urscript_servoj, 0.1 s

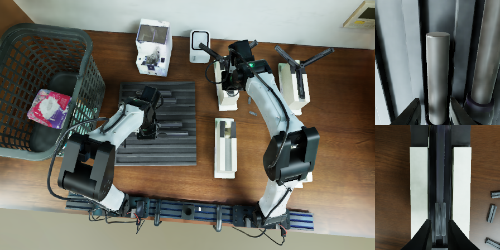R joints 16 118 101 -52 4 9, 470 -120 133, 36 5 -93, 13 -99 0, 13. L joints -14 100 58 -48 0 -110, 280 179 35, -1 0 -100, 100 9 -1, 24. Camera 51 20 897, 30 2 -95, 7 -100 1
servoj([0.2757, 2.0584, 1.7675, -0.9159, 0.0612, 0.1637]) # right
rq_move(220) # right
servoj([-0.2529, 1.7528, 1.0200, -0.8381, -0.0070, -1.9193]) # left
rq_move(193) # left

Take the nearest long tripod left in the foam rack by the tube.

servoj([0.2772, 1.9740, 1.7425, -0.9187, 0.0589, 0.1664]) # right
rq_move(221) # right
servoj([-0.2516, 1.7795, 1.0297, -0.8281, -0.0061, -1.9178]) # left
